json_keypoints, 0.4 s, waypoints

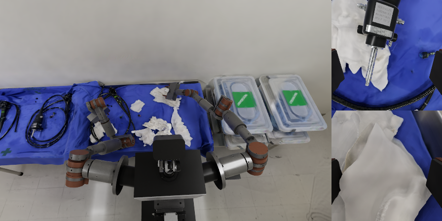R 729 -23 59, 52 57 -63, 85 -31 42, 72. L 452 465 144, 24 3 -97, 66 -74 14, 72. Camera -174 22 1321, 49 -3 -87, -5 -100 0
{"right": {"points": [665.9, -91.5, 134.6, 689.5, -8.5, 39.4, 767.8, -37.2, 78.1]}, "left": {"points": [423.0, 461.2, 260.5, 481.9, 431.2, 150.3, 421.5, 499.5, 137.8]}}

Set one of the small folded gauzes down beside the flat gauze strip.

{"right": {"points": [667.5, -91.0, 131.1, 690.7, -8.2, 35.6, 769.2, -36.6, 74.4]}, "left": {"points": [422.3, 459.2, 259.5, 481.1, 429.2, 149.2, 420.7, 497.5, 136.8]}}
